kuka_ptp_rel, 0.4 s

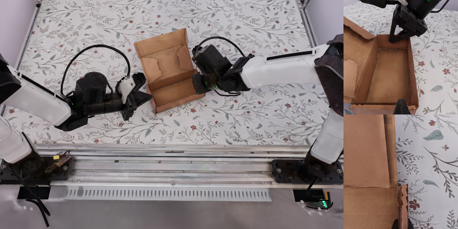R joints 51 107 59 -9 16 24, 306 -93 43, 54 23 -81, 38 -92 0, 8. L joints -50 96 19 54 16 5, 208 77 87, 36 -86 -35, -92 -39 1, 0. Camera -179 13 750, 45 -1 -90, 1 -100 2

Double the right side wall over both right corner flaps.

R: GRIP(6.6)
L: PTP_REL {A1 -0.39, A2 6.80, A3 0.29, A4 6.16, A5 -0.74, A6 0.06}
